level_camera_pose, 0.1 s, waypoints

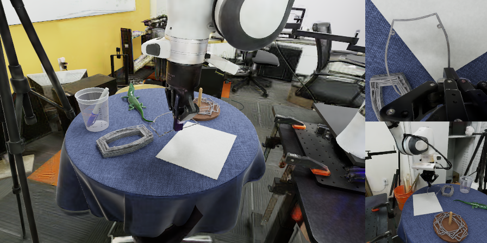R 6 287 456, -3 100 2, 47 3 -88, 2. Camera 378, 3 52 86, 100 -6 0
R501572364497600502547503412002

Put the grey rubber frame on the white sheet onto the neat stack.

R478574363500600500547500412000
